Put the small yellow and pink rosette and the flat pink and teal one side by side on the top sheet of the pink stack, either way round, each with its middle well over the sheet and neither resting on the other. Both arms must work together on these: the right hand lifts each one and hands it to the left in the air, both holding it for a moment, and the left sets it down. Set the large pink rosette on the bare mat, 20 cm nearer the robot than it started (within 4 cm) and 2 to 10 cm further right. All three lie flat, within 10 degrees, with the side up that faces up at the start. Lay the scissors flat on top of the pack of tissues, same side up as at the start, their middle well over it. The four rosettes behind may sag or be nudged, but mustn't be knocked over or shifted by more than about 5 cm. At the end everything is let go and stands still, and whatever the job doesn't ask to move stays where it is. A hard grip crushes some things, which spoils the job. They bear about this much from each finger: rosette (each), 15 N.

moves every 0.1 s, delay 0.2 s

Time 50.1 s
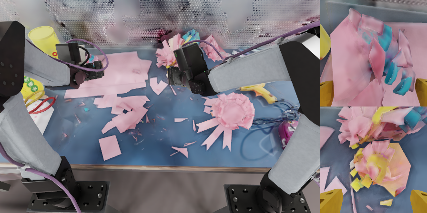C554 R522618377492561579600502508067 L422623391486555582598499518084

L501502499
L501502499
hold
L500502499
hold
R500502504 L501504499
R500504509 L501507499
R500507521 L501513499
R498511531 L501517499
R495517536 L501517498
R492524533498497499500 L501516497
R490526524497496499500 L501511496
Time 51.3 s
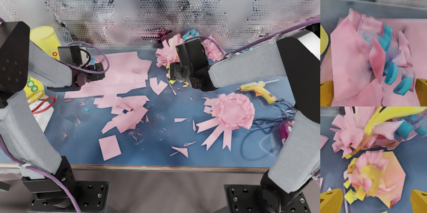C554 R524617385496559581600502504067 L422627392486556582598499518084

R488524519498495500500 L501509495
R488522513499495501500 L501508494
R489523510499496502500 L501507493
R489521508499496502500 L501508492498500500514
R489519506499496502500 L501509492498501500509
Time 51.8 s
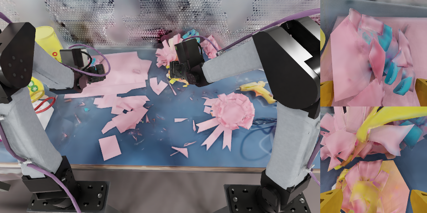C554 R524623391497560580600500504067 L422628393485554583598499518084

R490515506499496502500 L501508492498501500506
R490513505498496502500 L501507493
R491514504498496501500 L502502493
R491515504498496501500 L502496492
R491514504498496501500 L504487484
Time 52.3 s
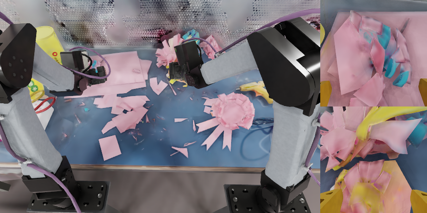C554 R524624391497559580600500504067 L422630391486555582598499518092

R492513503498497501500 L505475478
R495506502 L507462473
R497501501 L507457471
R498499501 L507463474
L507475475
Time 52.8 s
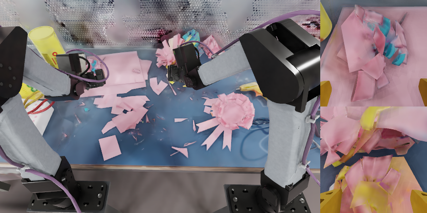C554 R522628392494561579600501506067 L423625383486555582598499518092

L506489482496500500500
L505498487495500500500
L504500491496500500500
L504498494
L504496495
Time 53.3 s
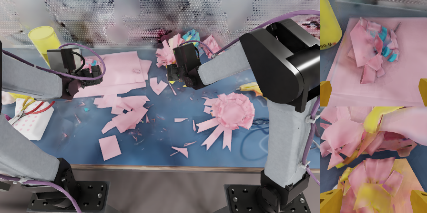C554 R522628392493561579600502507067 L423618378485554583598499518092

L504495495
L503495496
L502496498
hold
hold
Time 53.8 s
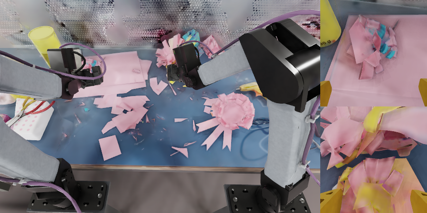C554 R522628392493561579600502507067 L424617377485555582598500518092

hold
hold
hold
R500500500500500500495
R500500500500500500495
R500500500500500500495
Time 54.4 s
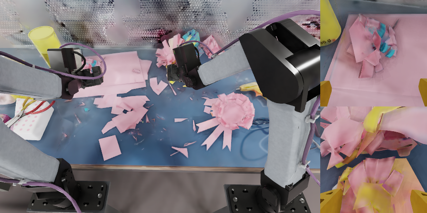C554 R522628392493561579600502507065 L424617376485556582598500518092

R500500500500500500495
R500500500500500500495
R500500500500500500495
R500500499500500500495
R500500500500500500495
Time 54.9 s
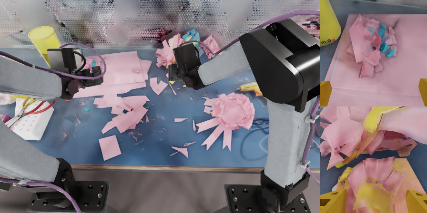C554 R522628392493561579600502507056 L424617376485556582598500518092

R500500500500500500495
R500500500500500500495
R500500500500500500495
R500500500500500500495
hold
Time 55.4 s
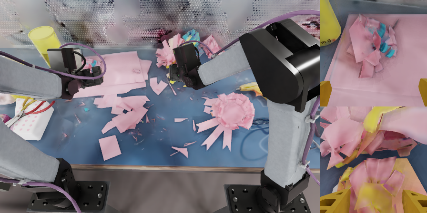C554 R522628392493561579600502507048 L424617376485556582598500518092

hold
R500500500500500500508
R500498499
R500496498
R501492492
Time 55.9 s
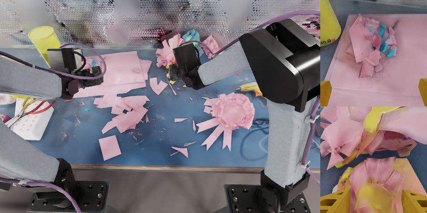C554 R522628392493561579600502507048 L424617376485556582598500518092

R501487486
R500480473500496500500 L504498498501504500500
R500474461499493500500 L509496497501509500500
R491471457500482500500 L522491492501521500496
R481472459500471500500 L534485489502532500500
R472481462499458499500 L548483484502545501495
R467486463499450499500 L555486478500552502495
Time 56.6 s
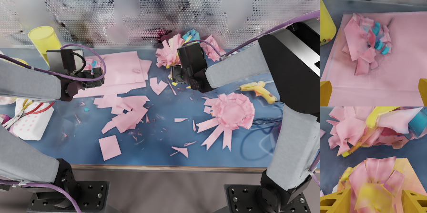C554 R522621383486560579599501517048 L429615375496554584600499506089

R464487464500444499500 L561490473498557502495
R466486463500441500500 L564490470498560502495
R464486459500439500500 L567484470499563501495
R461481458500438501500 L567476470501565500495
R459477459500437502500 L565478468501563499495
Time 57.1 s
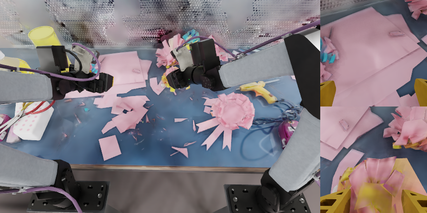C554 R512619374446563556572500569048 L449609370544554572585501448081

R462484456498437502500 L563488463498561498495
R471497453495443500500 L557496459495555497495
R479504450492450499500 L549496459494549497495
R488505453491462500500 L535495464494537496495
R493502458491472501500 L525495469493528495495
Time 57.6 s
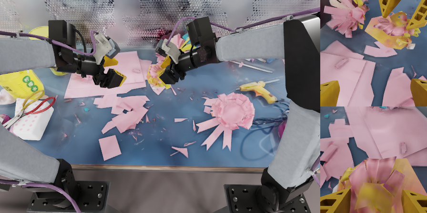C554 R497611369423562514513493599048 L470601365577555532534507406072

R497501463490481502500 L514498475492518495500
R498500470490488502500 L509499481492512494500
R498499476491492502500 L506498485493508494500
R498498479492494503500 L506497488493506494500
R497497481492495503500 L506497491493504494500
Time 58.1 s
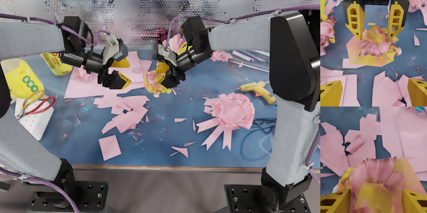C554 R496612363423564498493495600048 L476601360581556515513508401068

R497497482492496503500 L506496492493504494500
R497497485493497502500 L505497492494503494500
R499498489495498502500 L504498492495502496500
R499498493497499501500 L502498493496501497500
R499499496 L501499496497500499500
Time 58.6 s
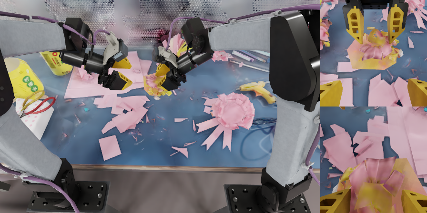C554 R496612360422562492490500599048 L477600359584553511510504401068

R499499498
hold
hold
hold
hold
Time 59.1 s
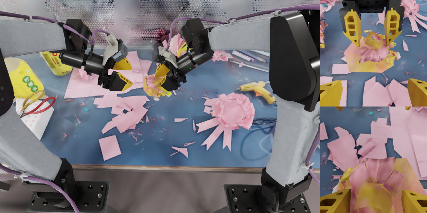C554 R496611359421561491489501599048 L477600358585552509510501400068

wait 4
L503503502
L506505502501500500500
L515512503
L521518504502500500500
L525525503
L525528504501498500500
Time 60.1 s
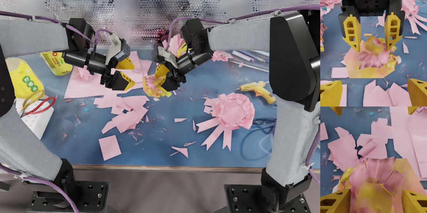C554 R496611359421561491489501599048 L481600358585552508508502400068

L519524507502497501500
L513519509503496501500
L509515509503496501500
L507515507502496501500
L505515504501497502500
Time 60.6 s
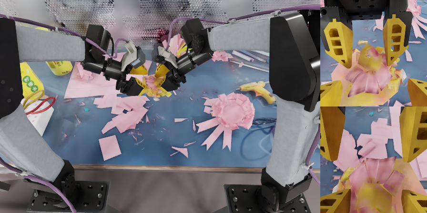C554 R496611359421561491489501599048 L491606358586550507507503400068

L503514503500497502500
L500512502500497502495
L498511502500498502495
L497512501500498502495
L497512500500498502495
